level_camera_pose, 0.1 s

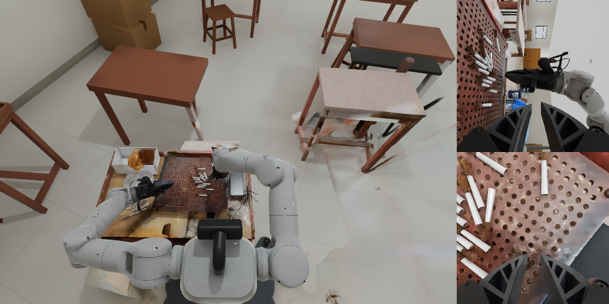R -16 1163 607, -8 99 14, 85 -1 53, 17. L -257 1074 532, 93 0 36, -1 -100 2, 21. Camera 1255, 2 83 56, 100 -2 0
R496791402492599514585499553017 L436769383593500536499400502021

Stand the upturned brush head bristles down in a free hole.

R497784402492599514585499553030 L436769383593500536499400502022
